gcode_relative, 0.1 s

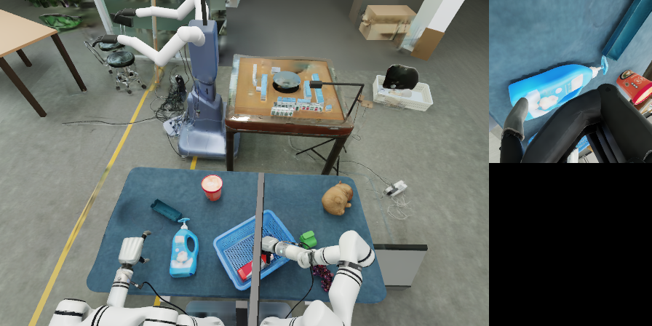R 308 -83 49, -52 30 -80, 77 58 -27, 62, tips 0 82 135, -12 134 157, -15 76 85, -31 80 76, -49 80 72. L 322 414 172, 42 -37 -82, 89 1 45, 96, tips 7 64 141, 20 153 141, 24 82 98, 35 81 74, 51 81 66. Camera -63 19 1266, 62 -1 -79, 1 -100 3

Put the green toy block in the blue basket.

T1 G91 G1 X1.2 Y-0.6 Z1.4 A0.0 B-0.2 C0.0 S69.1
